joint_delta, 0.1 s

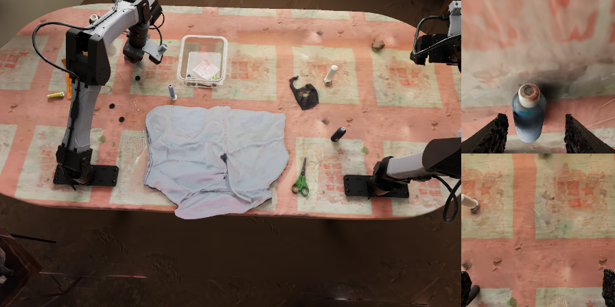R joints -14 77 99 -84 -6 -12, 275 -514 306, 47 -1 -88, -1 -100 1, 94. L joints -19 144 128 -79 -22 79, 457 374 27, 3 38 -93, -98 17 4, 43. Camera -266 -6 962, 35 1 -94, 4 -100 0

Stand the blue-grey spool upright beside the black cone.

L500487481528499516501
